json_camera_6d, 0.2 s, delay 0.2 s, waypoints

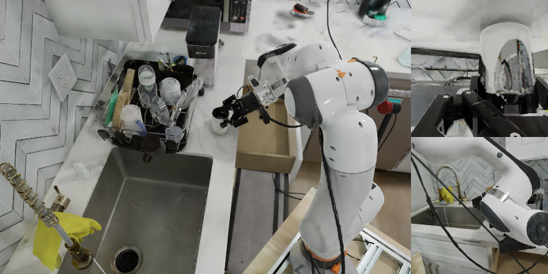R 55 -69 1192, -86 47 18, 27 73 -63, 68. Camera 931, 0 -65 -76
{"arm": {"position": [0.055, -0.069, 1.192], "rotation": [0.430, 0.491, 0.758, 0.269, 0.731, -0.627], "gripper": 0.068}}

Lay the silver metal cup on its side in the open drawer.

{"arm": {"position": [0.138, -0.099, 1.189], "rotation": [0.703, 0.417, 0.576, 0.154, 0.702, -0.696], "gripper": 0.027}}
